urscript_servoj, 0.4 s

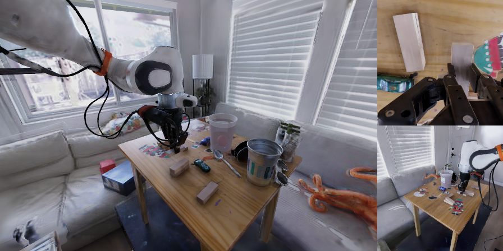R joints -2 -5 5 -125 0 121 6, 517 23 49, 1 -1 -100, 4 100 -1, 24. Camera 201 -384 356, 64 66 -38, 71 -70 -2
servoj([-0.0359, -0.0841, 0.0819, -2.1825, -0.0040, 2.1047, 0.1009])
rq_move(186)

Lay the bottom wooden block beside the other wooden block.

servoj([-0.0967, -0.1681, 0.0032, -2.2380, -0.0033, 2.0706, -0.0911])
rq_move(255)
